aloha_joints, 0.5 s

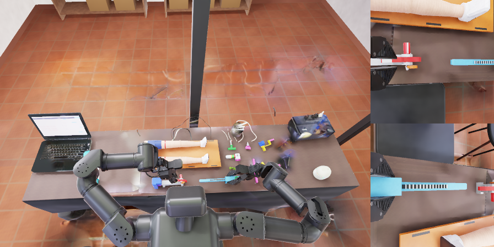R joints -99 -103 123 -122 -25 6 59, 292 -299 55, 0 54 -84, 100 1 0, 30. L joints -111 47 -104 -133 89 63 -9, 290 47 132, 0 -31 -95, -100 0 0, 13. Camera -82 -1 1339, 53 -2 -84, -4 -100 0
[-1.931, 0.817, -1.808, -2.326, 1.557, 1.096, -0.163, 0.13, -1.736, -1.789, 2.153, -2.127, -0.445, 0.102, 1.037, 0.28]

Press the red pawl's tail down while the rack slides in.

[-1.931, 0.817, -1.808, -2.326, 1.557, 1.096, -0.163, 0.13, -1.692, -1.740, 2.137, -2.134, -0.467, 0.118, 0.997, 0.18]
